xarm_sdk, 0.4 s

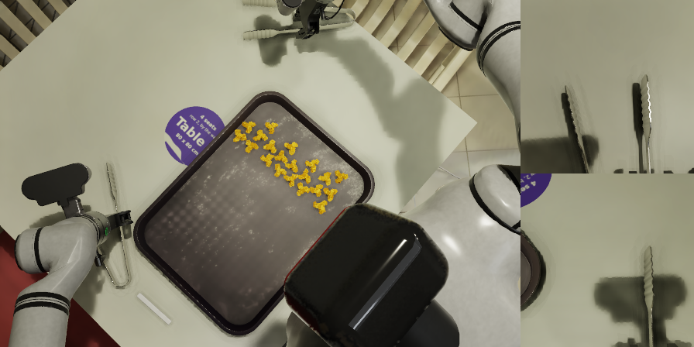R 402 -364 45, 16 14 -98, 77 -63 3, 30. L 412 163 44, 17 -12 -98, -59 -81 0, 27. Camera 142 55 1017, 12 -14 -98, -75 -66 0
right.set_servo_cartesian([402.0, -363.5, 45.4, 178.0, -11.9, 51.0])
right.set_gripper_position(391)
left.set_servo_cartesian([412.0, 163.0, 44.0, -179.9, -12.0, -36.0])
left.set_gripper_position(356)

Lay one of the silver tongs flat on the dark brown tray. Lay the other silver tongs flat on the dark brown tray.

right.set_servo_cartesian([404.3, -360.7, 30.4, 178.0, -11.8, 51.2])
right.set_gripper_position(395)
left.set_servo_cartesian([413.0, 158.8, 27.9, -180.1, -12.0, -36.2])
